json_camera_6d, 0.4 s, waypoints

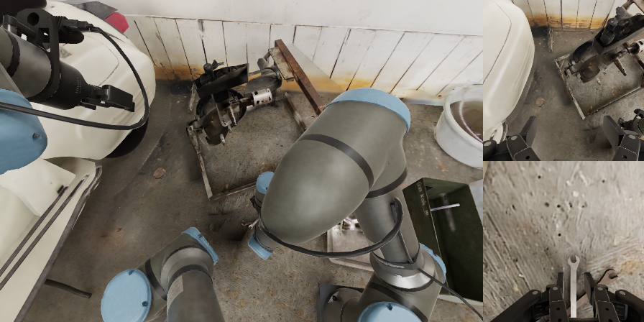R 95 242 919, 5 56 83, 68 59 -44, 31. L -287 -123 460, 8 1 100, 99 7 -8, 88. Camera 939, -5 -50 -87
{"right": {"position": [0.095, 0.242, 0.919], "rotation": [0.730, -0.584, 0.356, 0.682, 0.586, -0.438], "gripper": 0.031}, "left": {"position": [-0.287, -0.123, 0.460], "rotation": [0.075, -0.997, -0.001, 0.994, 0.075, -0.085], "gripper": 0.088}}

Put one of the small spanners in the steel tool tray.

{"right": {"position": [0.095, 0.243, 0.921], "rotation": [0.730, -0.584, 0.356, 0.682, 0.586, -0.437], "gripper": 0.028}, "left": {"position": [-0.287, -0.123, 0.460], "rotation": [0.075, -0.997, -0.001, 0.994, 0.075, -0.085], "gripper": 0.088}}
